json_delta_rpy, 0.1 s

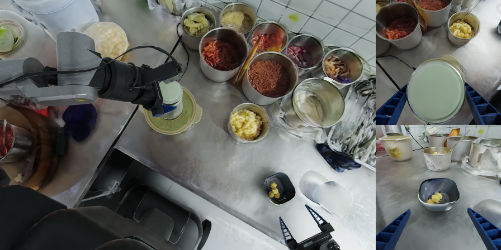R 279 -396 68, 57 74 -36, 79 -61 0, 100. L 395 167 261, 43 -41 -81, -69 -73 0, 85. Camera 223 4 839, 20 11 -97, 49 -87 0

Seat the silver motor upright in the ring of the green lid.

{"right": {"grip": 1.00}, "left": {"position": {"x": -0.7, "y": 1.3, "z": -0.4}, "rotation": {"roll": -0.7, "pitch": -0.4, "yaw": 0.0}, "grip": 0.44}}
